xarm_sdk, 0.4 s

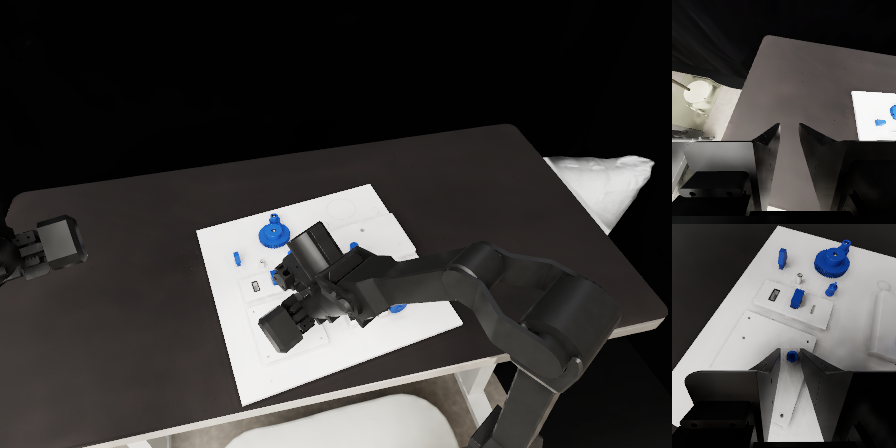R 334 -51 35, 52 31 -80, 51 -86 0, 22. L 370 318 201, 58 12 -81, 21 -98 1, 22. Camera -122 -4 708, 67 -16 -72, -23 -97 0
right.set_servo_cartesian([333.9, -50.9, 35.1, 179.9, -36.9, 30.7])
right.set_gripper_position(217)
left.set_servo_cartesian([370.4, 318.4, 201.0, 179.5, -36.1, 12.7])
left.set_gripper_position(215)

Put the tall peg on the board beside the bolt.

right.set_servo_cartesian([333.6, -51.1, 54.3, 179.9, -37.0, 30.6])
right.set_gripper_position(311)
left.set_servo_cartesian([370.4, 318.5, 200.9, 179.6, -36.1, 12.7])
left.set_gripper_position(217)
